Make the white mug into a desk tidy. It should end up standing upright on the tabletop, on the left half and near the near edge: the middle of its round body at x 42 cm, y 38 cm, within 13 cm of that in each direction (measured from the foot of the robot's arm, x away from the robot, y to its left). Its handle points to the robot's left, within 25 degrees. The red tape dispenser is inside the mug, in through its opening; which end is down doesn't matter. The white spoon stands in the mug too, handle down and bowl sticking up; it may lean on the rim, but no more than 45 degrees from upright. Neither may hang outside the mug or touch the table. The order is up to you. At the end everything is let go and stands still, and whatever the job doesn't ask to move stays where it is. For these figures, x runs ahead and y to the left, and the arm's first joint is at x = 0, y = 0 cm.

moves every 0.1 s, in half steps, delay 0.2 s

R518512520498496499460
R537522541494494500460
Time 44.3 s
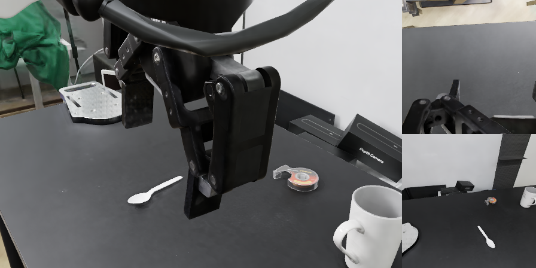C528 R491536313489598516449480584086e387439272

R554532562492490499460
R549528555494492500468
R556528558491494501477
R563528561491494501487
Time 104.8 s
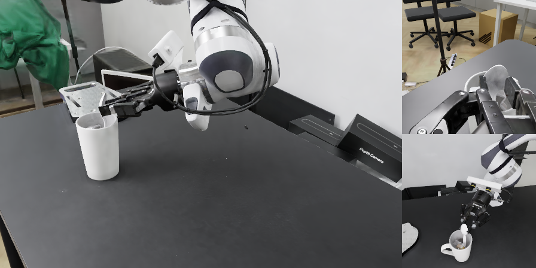C528 R448587450406531513514503599028e464498356

R506522507505498493490
R503516503
R501510503
R502504501
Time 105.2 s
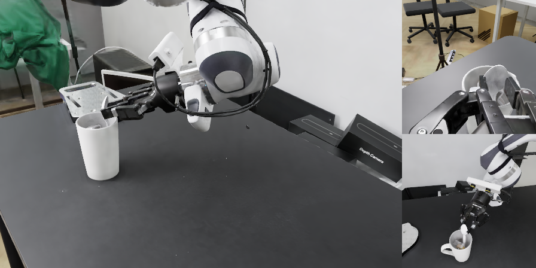C528 R449590451407534513514500599028e463499356

hold
hold
hold
hold
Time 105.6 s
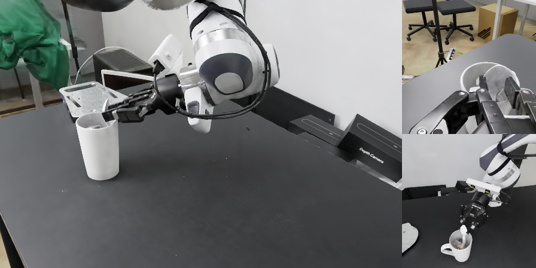C528 R449590451407534513513500599028e463500356

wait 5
R499498497500500500520
R499496497500500500520
R499496497500500500520
R499496497499500502512
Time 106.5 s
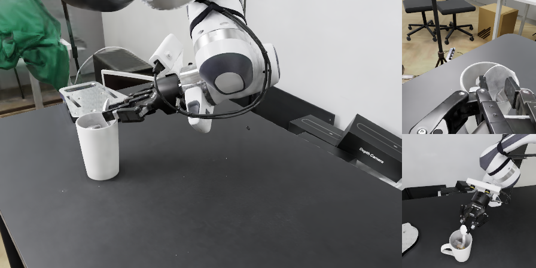C528 R449590451407534513513500599040e463500356

R503472497
R508448497
R522416494
R532388492
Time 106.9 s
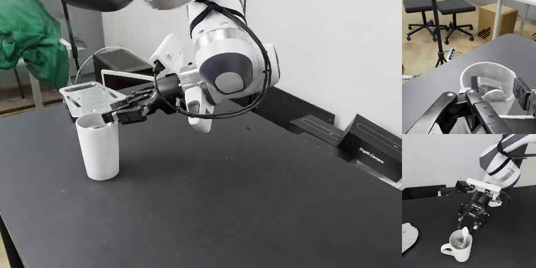C528 R450588452407534513513499599048e463498356

R547366487
R554354484
R539392484
R522434488
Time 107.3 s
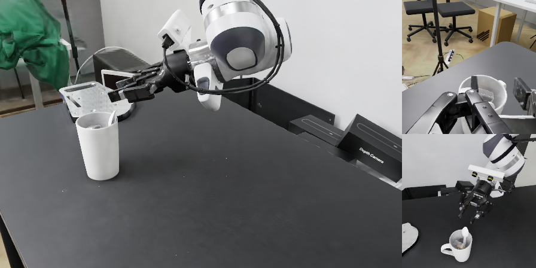C528 R456574451407534513513498599048e464493354

R504472491
R494494493495498502500
R492500494495498502500
R492498494495498502500
